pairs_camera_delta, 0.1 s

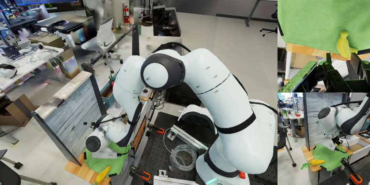R -184 283 914, 3 19 98, -100 -1 3, 37. Camera 911, 0 -72 -69

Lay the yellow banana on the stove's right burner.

position x=-8 y=-1 z=+9 rotation rx=+1.9 ry=-0.4 rz=+0.3 grip=+1
